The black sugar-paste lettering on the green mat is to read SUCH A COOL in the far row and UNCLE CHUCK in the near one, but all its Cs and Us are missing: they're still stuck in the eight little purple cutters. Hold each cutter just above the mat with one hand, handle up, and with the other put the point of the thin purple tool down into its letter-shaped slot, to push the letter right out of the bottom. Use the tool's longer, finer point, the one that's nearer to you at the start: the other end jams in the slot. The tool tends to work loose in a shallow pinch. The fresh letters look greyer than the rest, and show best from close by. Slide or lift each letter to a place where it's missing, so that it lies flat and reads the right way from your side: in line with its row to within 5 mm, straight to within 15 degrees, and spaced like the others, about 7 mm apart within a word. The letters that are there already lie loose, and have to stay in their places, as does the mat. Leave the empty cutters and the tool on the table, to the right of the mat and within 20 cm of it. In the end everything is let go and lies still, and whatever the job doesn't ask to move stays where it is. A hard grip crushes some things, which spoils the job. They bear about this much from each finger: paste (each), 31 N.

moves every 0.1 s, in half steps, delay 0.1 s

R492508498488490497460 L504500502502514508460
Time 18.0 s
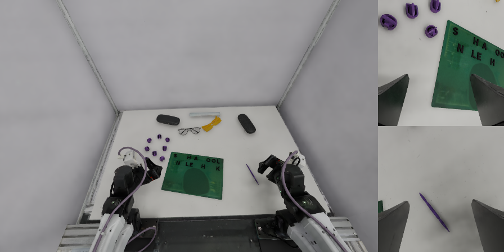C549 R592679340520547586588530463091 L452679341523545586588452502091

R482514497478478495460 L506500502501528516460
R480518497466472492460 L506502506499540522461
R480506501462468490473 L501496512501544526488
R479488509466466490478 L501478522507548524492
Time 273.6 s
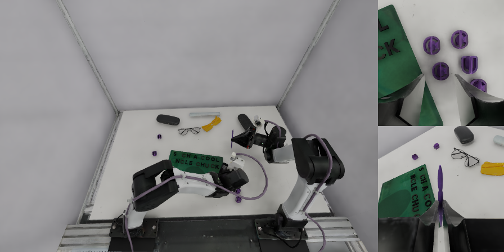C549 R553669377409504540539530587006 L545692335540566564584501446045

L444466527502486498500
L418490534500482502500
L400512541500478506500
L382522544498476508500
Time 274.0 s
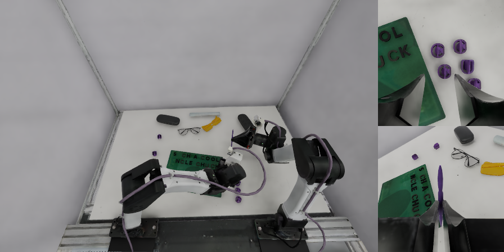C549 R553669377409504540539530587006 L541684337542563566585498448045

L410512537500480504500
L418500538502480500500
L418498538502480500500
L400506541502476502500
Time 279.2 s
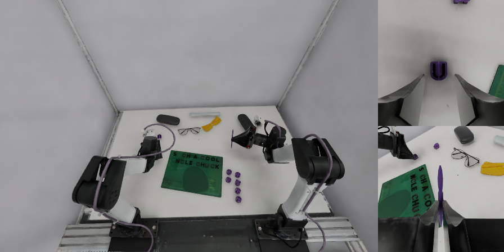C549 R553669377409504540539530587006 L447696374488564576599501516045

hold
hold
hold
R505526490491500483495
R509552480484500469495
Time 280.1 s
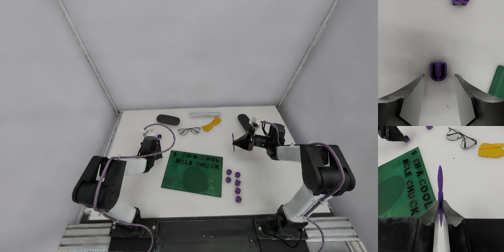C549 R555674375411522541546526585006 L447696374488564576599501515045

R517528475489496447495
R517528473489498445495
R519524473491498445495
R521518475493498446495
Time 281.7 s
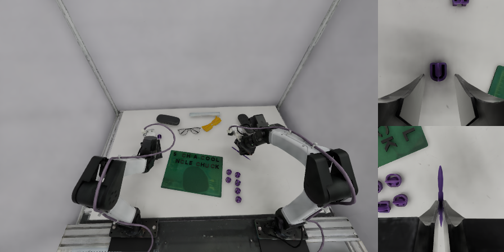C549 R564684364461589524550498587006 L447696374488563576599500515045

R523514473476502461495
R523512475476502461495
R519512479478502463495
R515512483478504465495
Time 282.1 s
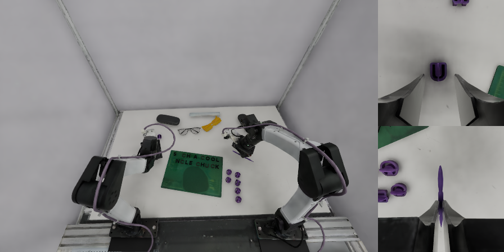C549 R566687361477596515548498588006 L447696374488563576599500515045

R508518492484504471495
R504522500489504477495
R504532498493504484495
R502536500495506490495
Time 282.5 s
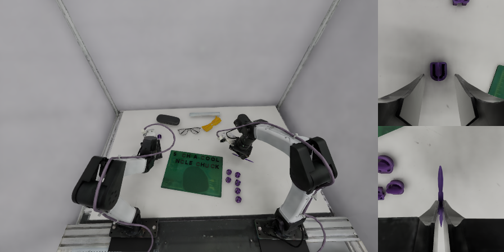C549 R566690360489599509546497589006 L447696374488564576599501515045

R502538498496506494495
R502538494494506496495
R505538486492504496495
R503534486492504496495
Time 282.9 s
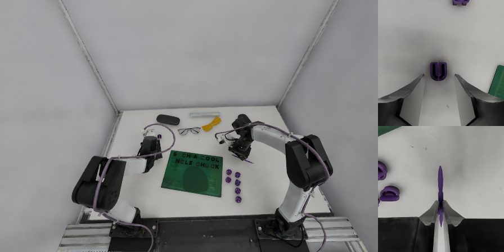C549 R567694361492599509547496588006 L447696374488564576599501515045

R505532484492504496495
R505530482492504496495
R505530482490504495495
R503530482490504495495
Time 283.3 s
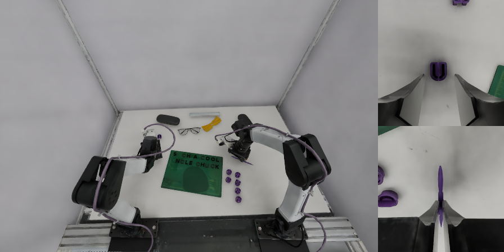C549 R567697361492599508547496588006 L447696374488564576599501515045

R503524484490504495495
R503520484492504496495
R503514484492504496495
R503512484492504496495
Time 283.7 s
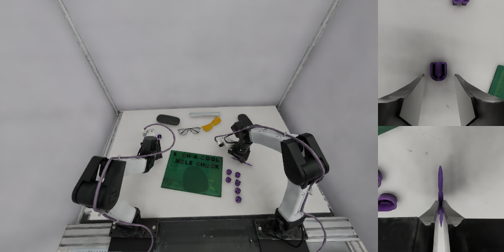C549 R567699360492599507547497588006 L447696374488564576599501515045

R503512484492504498495
R503512484492504498495
R503510484492504498495
R503508486494502498495
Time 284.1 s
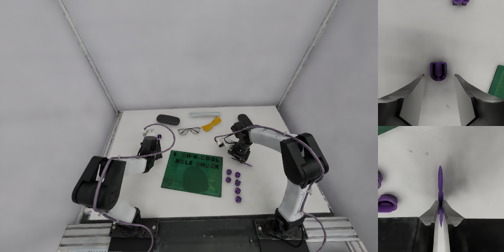C549 R567700360493600506547498588006 L447696374488564576599501515045

R500502492
R500500494
hold
R502498498498500500521
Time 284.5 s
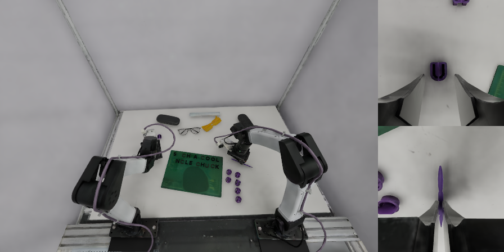C549 R567701359493600505548499588006 L447696374488564576599501515045

R502498498498500500521
R502498500500500500519
hold
hold
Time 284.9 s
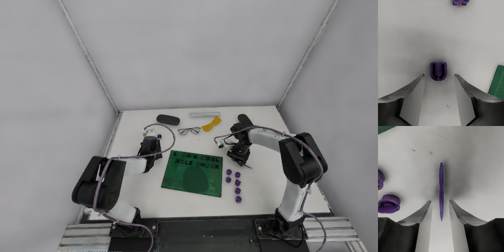C549 R567701358493600505548499588026 L447696374488564576599501515045

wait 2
R504486496498500496500
R509472488494500494500
R508468492493500490500
R504464502493500486500
R495468516497500486500
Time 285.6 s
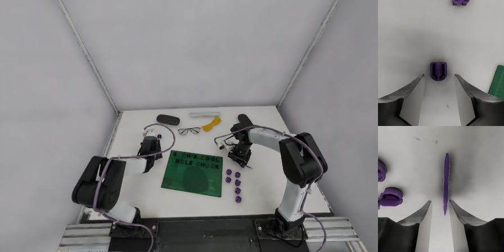C549 R569699356497600500548501588026 L447696374488564576599501515045

R489478517497500486500
R494490508497500490500
R498492504498502494500
R500490506
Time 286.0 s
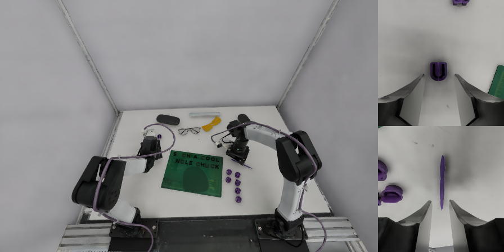C549 R567697358503600498547500588026 L447696374488564576599501515045

R500488508
R497488510
R497488510
R495490510
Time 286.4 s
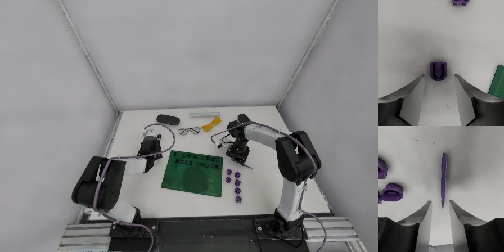C549 R568697357504600498548500588026 L447696374488564576599501515045

R498494508
R498496504
hold
hold
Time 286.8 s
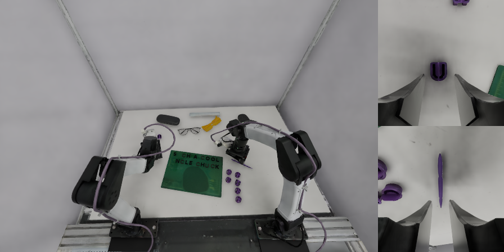C549 R567696359503600499548499587026 L447696374488564576599501515045

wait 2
R502506500
R502512500
R502512500
R504518500
R506524498
R506524498
R506530494
R507536490
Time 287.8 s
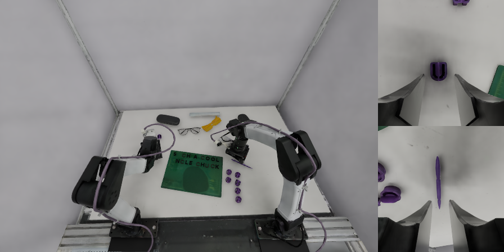C549 R567696360503600501548498587026 L447696374488564576599501515045

R507534488
R507534488
R507532490
R507532490
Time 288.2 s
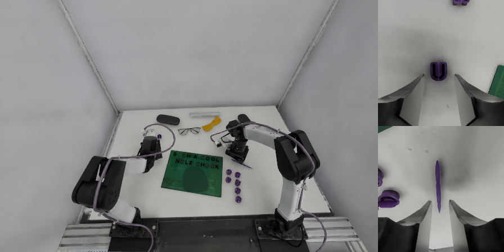C549 R567698360503600500548498587026 L447696374488564576599501515045

R507534490
R507534488
R507534488
R509532488
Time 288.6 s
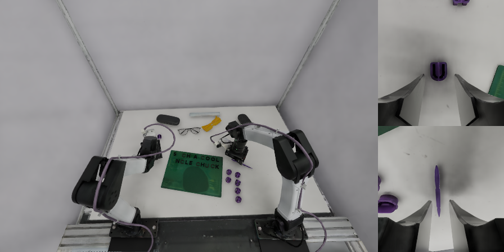C549 R567700360503600500548498587026 L447696374488564576599501515045

R507532488
R507532486494500498500
R507534484494500500500
R507534482492500500500
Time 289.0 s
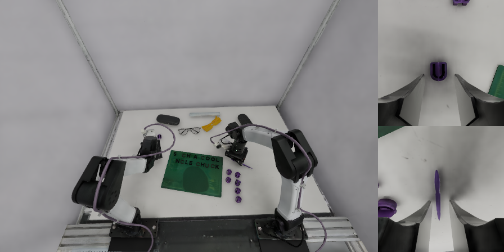C549 R567702360503600500548498587026 L447696374488564576599501515045

R507532482494500500500
R500500500500500500500
hold
R500498500
hold
R502500502500500500474
R502500502500500500474
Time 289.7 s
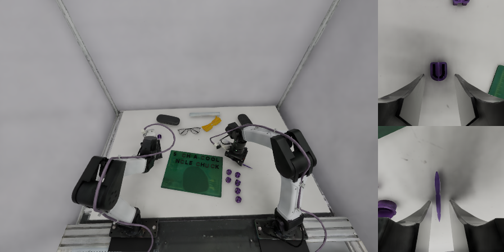C549 R567703360503600500548499587022 L447696374488564576599501515045

R502500500500500500484
R500500500500500500495
R500500500500500500495
R502500500500500500495
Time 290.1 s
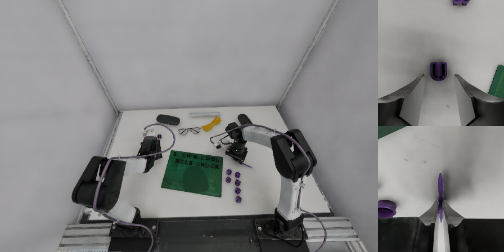C549 R567703360503600500549499587006 L447696374488564576599501515045

R504478492496500500495
R507456484492500498495
R496436496498500502495
R487424509506498508495
R479426519515500521495
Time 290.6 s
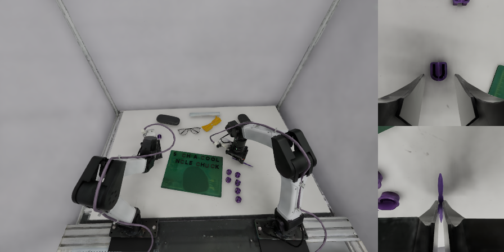C549 R567699360504600497549500587006 L447696374488564576599501515045

R475432523522500531495
R475442523528502542495
R477452525529504550495
R477462523531502554495
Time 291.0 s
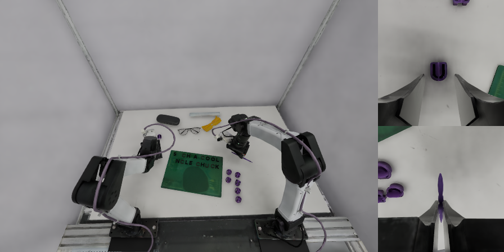C549 R565690363494600506550498586006 L447696374488564576599501515045

R473468523531500556495
R466468528535498556495
R462464532537498556495
R462460536541498558495
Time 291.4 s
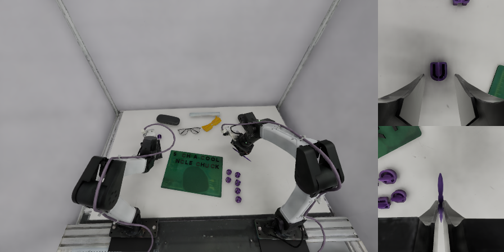C549 R564686364473594519555499584006 L447696374488564576599501515045

R462456536541498558495
R460454530539498560495
R459452526537496562495
R459448526533494566495
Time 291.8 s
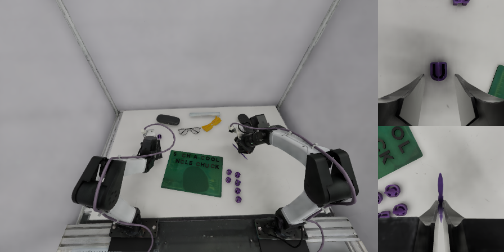C549 R562683367454582532557500582006 L447696374488564576599501515045

R460444530528494568495
R462440534526492569495
R464438532526490569495
R464438528526488569495
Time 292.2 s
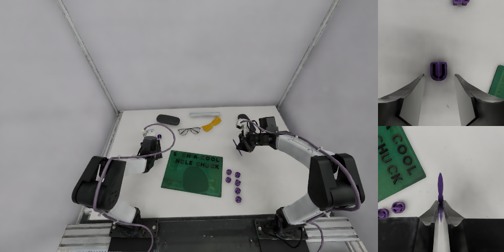C549 R559679371435564541558508581006 L447696374488564576599501515045

R467438524524488569495
R469438522524486569495
R473436521526486567495
R475444511523486563495
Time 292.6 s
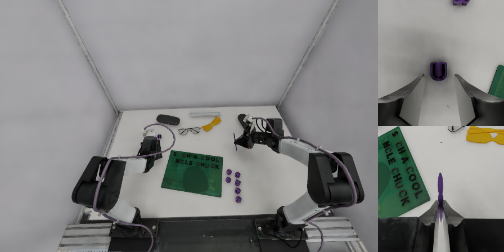C549 R557673376420538545555518582006 L447696374488564576599501515045

R480450503521484559495
R482464495518486547495
R489474489514486533495
R493480486513490523495
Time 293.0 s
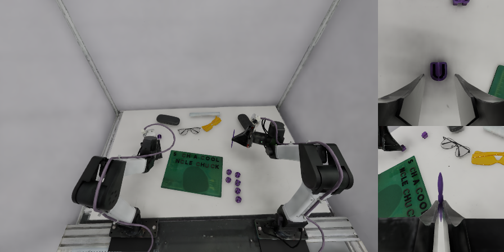C549 R554671379412515545547529583006 L447696374488564576599501515045

R495486484511490517495
R497494484507492512495
R499500482506494508495
R501498482506496504495
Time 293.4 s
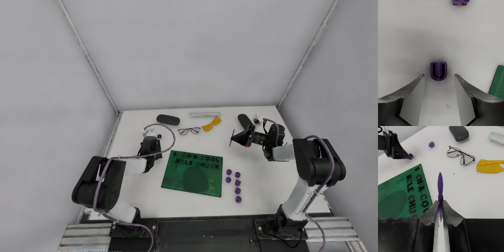C549 R553670379410507543543532585006 L447696374488564576599501515045

R503496482508496502495
R503500484506496500495
R503502482
R503502486
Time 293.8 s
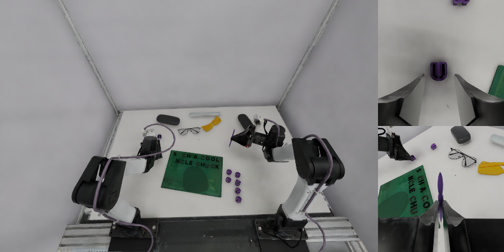C549 R553669378409505542542531585006 L447696374488564576599501515045

R501500490
R500496498
hold
hold
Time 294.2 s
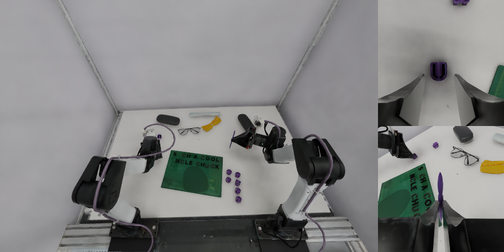C549 R553670377409505541540530586006 L447696374488564576599501515045

hold
hold
L500500500500500500460
L500500500500500500460
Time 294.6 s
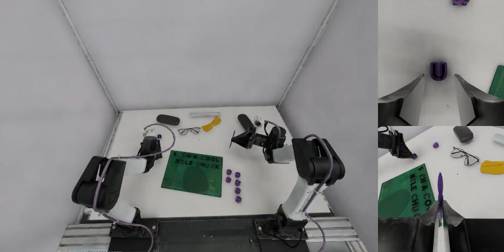C549 R553670377409504541540530586006 L447696374488564576599501515040

L500500500500500500466
hold
hold
hold
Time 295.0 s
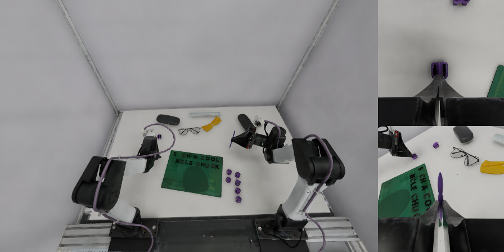C549 R553670377409504541540530586006 L447696374488564576599501515001

hold
R473500513500504500495 L498488492494500500500
R445502523 L497476484490500501500
R447502523 L497474484490500501500
R431502526502500498495 L500458498496500500500
R428504532502500498495 L503444514502500498500
R416504536502500498495 L505432522506500498500
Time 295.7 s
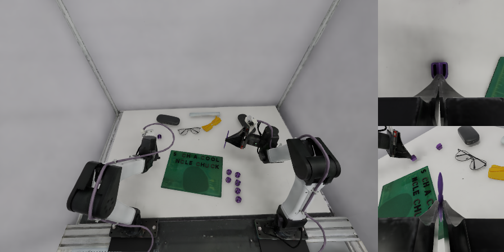C549 R545670378408505540539530587006 L446693371487567573599502515001

R432506528 L505442522508500498500
R433506526502500496495 L525454517506506498500
R430506530502500496495 L543470512504512498500
R414504535504498496495 L561474511502516498500
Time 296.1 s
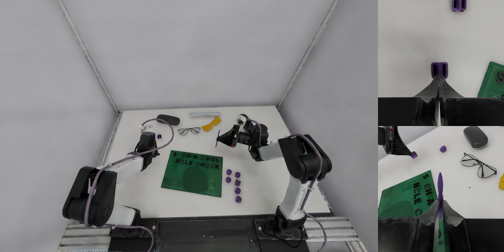C549 R534670380407506537537530588006 L447687373488565575599501515001

R429506526 L555474513504514498500
R429510524502498496495 L567474514504518498500
R429510526502500496495 L577480512504520498500
R414504533504498498495 L596484511502524498500
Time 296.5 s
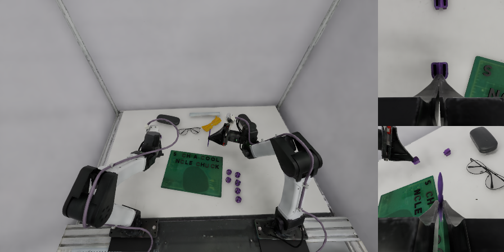C549 R523671382406507534534529589006 L454686372494565576600501507001

R429504524 L577486512502518498500
R427508520504496498495 L575490512502518498500
R427508524504498496495 L578492510502518498500
R410504531506498496495 L596490511502524496500
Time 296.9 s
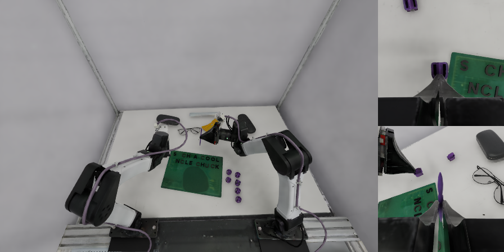C549 R512671384405507531532528591006 L464685372502565576600501496001

R427504522 L579488514504518496500
R425506518504496498495 L569486516504516494500
R425506520504496498495 L563488517506514494500
R412500529508496500495 L573486520508516492500
